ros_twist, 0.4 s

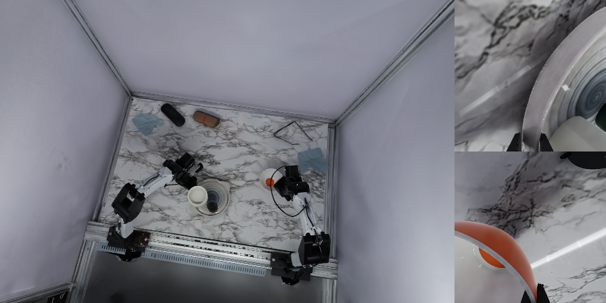R 331 -293 83, 14 20 -97, -62 -75 -24, 5. L 284 124 29, -21 -45 -87, -32 -81 49, 16. Camera 64 -65 1439, 29 4 -96, 15 -99 1

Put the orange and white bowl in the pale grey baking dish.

right_twist: {linear: {x: -0.039, y: 0.138, z: 0.026}, angular: {x: 0.01, y: 0.02, z: 0.01}}
right_gripper: {position: 0.000}
left_twist: {linear: {x: 0.000, y: 0.000, z: 0.000}, angular: {x: 0.00, y: 0.00, z: 0.00}}
left_gripper: {position: 0.015}
